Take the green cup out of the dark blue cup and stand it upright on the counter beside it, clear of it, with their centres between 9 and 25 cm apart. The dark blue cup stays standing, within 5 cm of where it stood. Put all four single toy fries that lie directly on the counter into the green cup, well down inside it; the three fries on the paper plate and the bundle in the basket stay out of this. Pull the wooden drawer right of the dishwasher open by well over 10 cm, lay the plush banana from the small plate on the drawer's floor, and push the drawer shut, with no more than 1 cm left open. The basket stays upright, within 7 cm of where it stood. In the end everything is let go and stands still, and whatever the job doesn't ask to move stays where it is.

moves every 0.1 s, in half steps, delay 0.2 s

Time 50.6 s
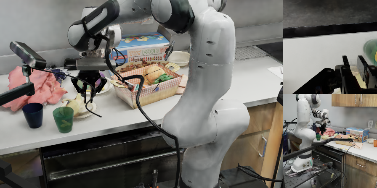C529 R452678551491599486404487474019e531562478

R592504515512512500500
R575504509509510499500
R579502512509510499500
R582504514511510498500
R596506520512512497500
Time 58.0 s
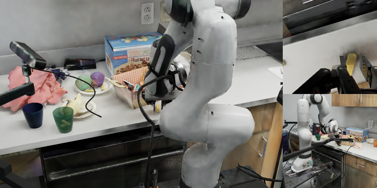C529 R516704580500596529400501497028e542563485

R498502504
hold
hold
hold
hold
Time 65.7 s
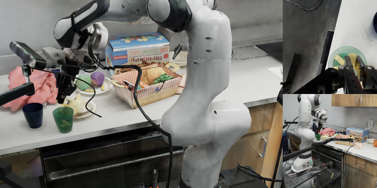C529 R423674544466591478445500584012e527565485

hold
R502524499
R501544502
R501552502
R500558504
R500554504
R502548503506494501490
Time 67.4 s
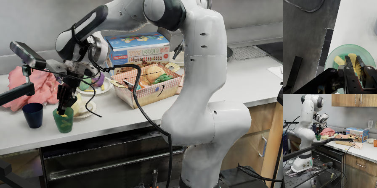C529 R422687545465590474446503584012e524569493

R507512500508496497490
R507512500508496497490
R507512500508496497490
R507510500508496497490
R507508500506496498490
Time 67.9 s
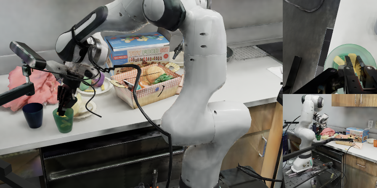C529 R422689545465591476445502584012e524569493

R506502501
R507500503
R504496502
R503496501
R502496499
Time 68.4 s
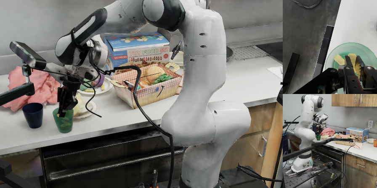C529 R423690545466591477444500583012e523569493

R502496499
R502496499
R502496499
hold
hold
hold
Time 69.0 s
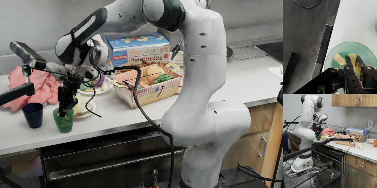C529 R423689545466591477444500583012e524569493

hold
hold
R501500497499500498514
R501500497499500498508
R502500499499500498508
hold
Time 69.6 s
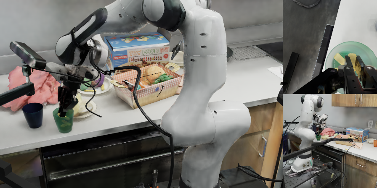C529 R423689545466591477444500583020e524569493

hold
hold
hold
hold
hold
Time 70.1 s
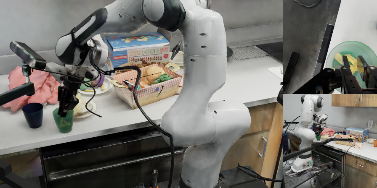C529 R423689545467591477443500582019e524569493

hold
hold
R498468501
R498438501
R524428511501504497500
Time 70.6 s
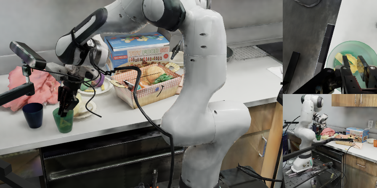C529 R424688545467592477444501583019e524568490

R550428518503508493500
R560446519505508492500
R575468521505510490500
R589488521504512488500
R599500522505512485500
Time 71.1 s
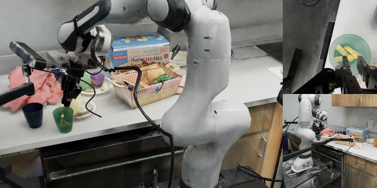C529 R430677548470593480447501585019e527565484

R579504516502508489500
R579504516504508488500
R582504517504510488500
R593504519505512485500
R575504514505508490500
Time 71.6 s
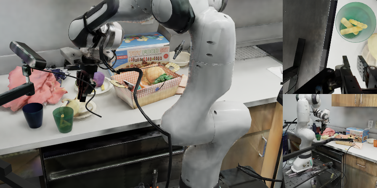C529 R447676553477596484453504588019e531562478

R578504514505508490500
R581506515504510488500
R593508519505510485500
R573508515504508491500
R575508514505508490500
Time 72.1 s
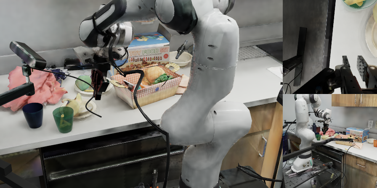C529 R460676556484598487459505591019e533561474

R581508515504508488500
R592508517505510485500
R571508514502508489500
R573508515504508491500
R576510515504508488500
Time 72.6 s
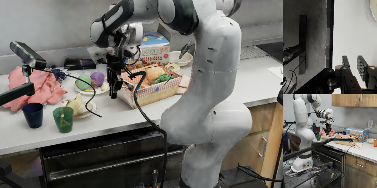C529 R475677560491599491465506594019e535561471

R590512519505510485500
R570510513505508490500
R571512514504508491500
R576514518504508488500
R588516522506508487500
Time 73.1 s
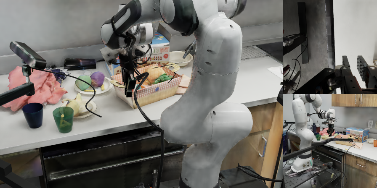C529 R490677564499600494472506596019e537560469

R567514516504506491500
R568516518504506491500
R572518520504508488500
R583522526506508487500
R563520521505506490500
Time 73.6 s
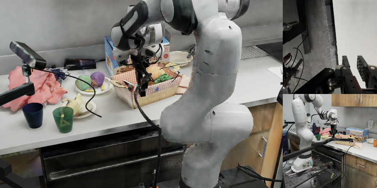C529 R503679568506600495478506597019e538560469

R564524523506506491500
R568528528506508491500
R576532534507508488500
R556532528505506492500
R555536531505506492500
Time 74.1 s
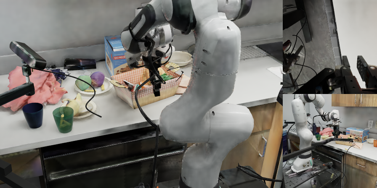C529 R518680571515599497485505599019e539560470

R559542536505506492500
R571546540505506490500
R553542535503504493500
R549542535504504495500
R544540536504504495500
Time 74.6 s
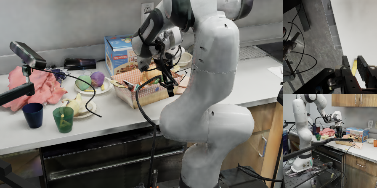C529 R533684576524597499492503600019e540561474

R543538537504504495500
R537536536504504495500
R526532533
R519530533502500499500
R513528532
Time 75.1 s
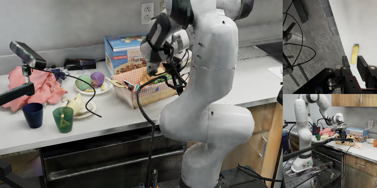C529 R542687578529596499497502600019e541561477

R509526530503498501500
R508526528
R508526528501498502500
R507526526501498502500
R507524526
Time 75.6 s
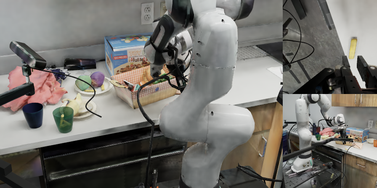C529 R546689580532595500498501600019e542562480

R502524525
R496522524
R492520521
R491520520
R491520520
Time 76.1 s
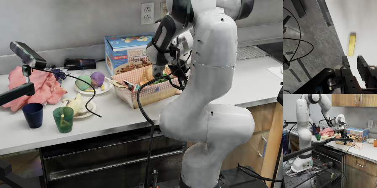C529 R548689581532595499499501600019e543562482

R492518517
R493514512
R494506506
hold
hold
